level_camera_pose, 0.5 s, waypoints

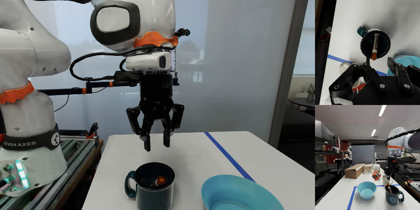R 3 196 369, 3 99 -11, 90 2 44, 44. Camera 376, 1 26 97, 100 -2 0
R501549342503599489590502544044

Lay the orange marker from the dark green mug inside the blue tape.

R503560336505598483596500527044
